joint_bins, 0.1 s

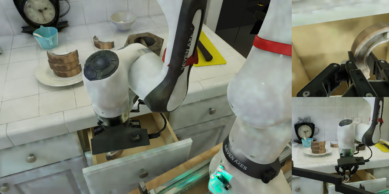R joints 3 11 32 -159 -68 160 120, 265 225 137, 16 -13 -98, 35 94 -6, 27. Camera -130 374 714, 62 -38 -69, -51 -86 1

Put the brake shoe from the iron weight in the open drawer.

132 136 123 133 120 127 135 1
